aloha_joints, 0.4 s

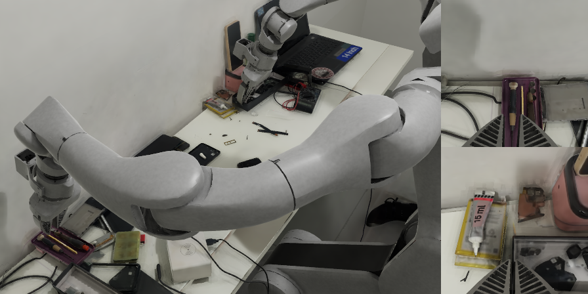R joints 29 -61 -124 -87 131 -33 -34, 610 -369 42, 37 -5 -93, -14 -99 0, 2. L joints -4 61 72 -72 -106 67 26, 647 400 111, 38 0 -93, -1 -100 0, 17. Camera -79 780 926, 43 -64 -63, -83 -55 -1
[-0.073, 1.057, 1.262, -1.258, -1.848, 1.169, 0.462, 0.14, 0.498, -1.057, -2.160, -1.524, 2.291, -0.572, -0.592, 0.02]

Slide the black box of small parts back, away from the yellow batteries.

[-0.073, 1.057, 1.262, -1.258, -1.848, 1.169, 0.462, 0.15, 0.511, -1.091, -2.171, -1.561, 2.243, -0.589, -0.562, 0.00]
